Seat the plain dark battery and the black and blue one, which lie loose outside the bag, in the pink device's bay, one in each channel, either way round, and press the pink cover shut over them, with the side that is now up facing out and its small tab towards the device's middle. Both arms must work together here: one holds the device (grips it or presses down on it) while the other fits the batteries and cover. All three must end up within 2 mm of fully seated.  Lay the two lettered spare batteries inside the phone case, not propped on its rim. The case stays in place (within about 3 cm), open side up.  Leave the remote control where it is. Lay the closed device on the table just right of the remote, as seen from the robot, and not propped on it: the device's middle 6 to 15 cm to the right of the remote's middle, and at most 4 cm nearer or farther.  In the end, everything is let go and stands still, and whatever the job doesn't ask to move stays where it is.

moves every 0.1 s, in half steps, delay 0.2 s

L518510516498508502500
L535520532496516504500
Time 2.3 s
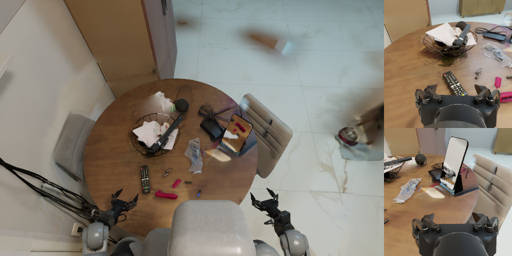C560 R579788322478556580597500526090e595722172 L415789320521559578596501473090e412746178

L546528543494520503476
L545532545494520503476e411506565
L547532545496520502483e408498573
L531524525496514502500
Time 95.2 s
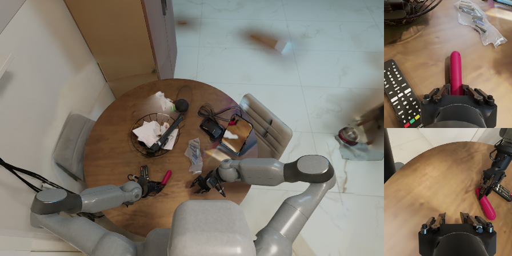C560 R494805325446583490434465567035e608689311 L451829341538583541588481456027e366704282

L500498502500498500521
L500498504500498500506
hold
hold
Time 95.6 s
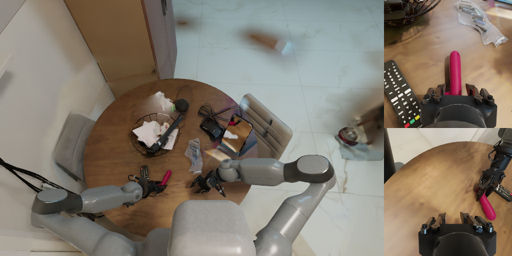C560 R494805325446583490434465567035e608689311 L451829341538583541588481456050e366704281

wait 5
L494478495
L489458489
L486430480
L486412476
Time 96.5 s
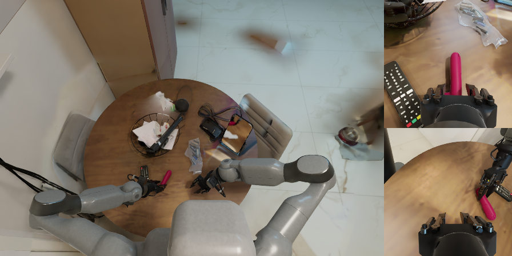C560 R494805325446583490434465567035e608689311 L450825341538583541588482457050e364703276

L490400479
L490400479e478510381
L499438490e490512426
L506478499
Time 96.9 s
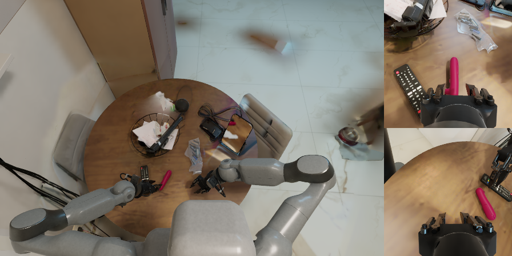C560 R494805325446583490434465567035e608689311 L445805336537583541588482457050e359701259

L503500494
L500500496
L502500496
hold
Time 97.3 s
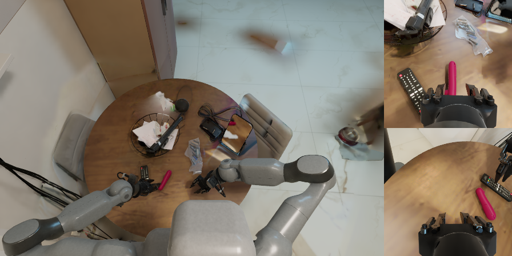C560 R494805325446583490434465567035e608689311 L446804336538583541588481457050e358702253

hold
hold
hold
hold
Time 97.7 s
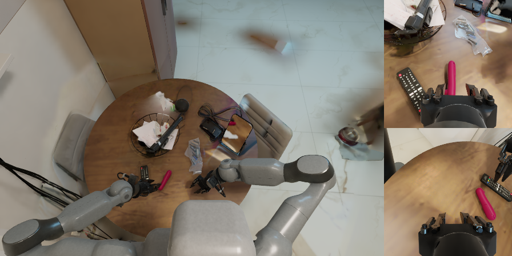C560 R494805325446583490434465567035e608689311 L446804336538583541588481457050e358702253

hold
hold
hold
hold
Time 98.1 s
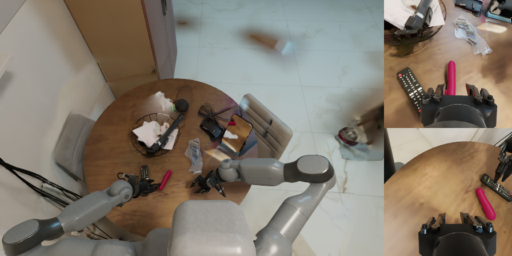C560 R494805325446583490434465567035e608689311 L446804336538583541588481457050e358702253

hold
hold
hold
hold
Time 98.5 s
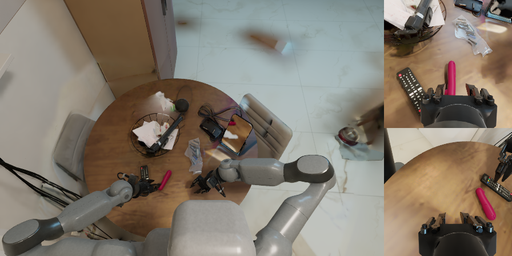C560 R494805325446583490434465567035e608689311 L446804336538583541588481457050e358702253

hold
hold
hold
hold
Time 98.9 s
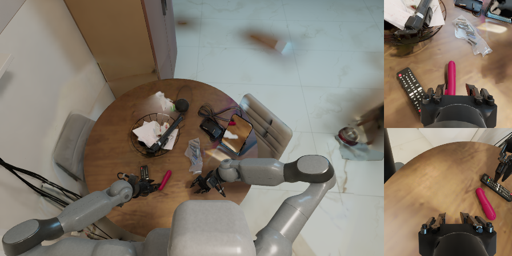C560 R494805325446583490434465567035e608689311 L446804336538583541588481457050e358702253

done
